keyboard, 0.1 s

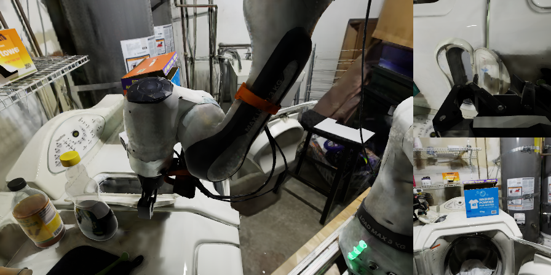R -152 438 386, -19 96 21, -8 20 -98, 71. Camera 505, -1 54 84, 100 2 0

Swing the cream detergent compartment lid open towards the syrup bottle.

> d3 r10 z12
